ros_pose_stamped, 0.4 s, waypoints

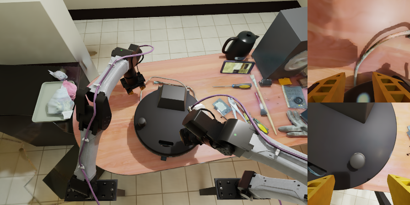R 194 -110 171, 44 13 -89, 28 -96 0, 74. L 440 131 67, -2 -12 -99, 40 -91 10, 36. Camera -26 36 830, 46 1 -89, -1 -100 -2
right_pose: {position: {x: 0.1935, y: -0.1098, z: 0.1713}, orientation: {x: -0.962, y: -0.138, z: -0.235, w: 0.033}}
right_gripper: {position: 0.0736}
left_pose: {position: {x: 0.4400, y: 0.1307, z: 0.0671}, orientation: {x: 0.977, y: 0.206, z: -0.022, w: 0.056}}
left_gripper: {position: 0.0356}

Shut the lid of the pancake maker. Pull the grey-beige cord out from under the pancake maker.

right_pose: {position: {x: 0.1937, y: -0.1098, z: 0.1714}, orientation: {x: -0.962, y: -0.138, z: -0.235, w: 0.033}}
right_gripper: {position: 0.0735}
left_pose: {position: {x: 0.4298, y: 0.1196, z: 0.0547}, orientation: {x: 0.971, y: 0.224, z: -0.071, w: 0.049}}
left_gripper: {position: 0.0349}
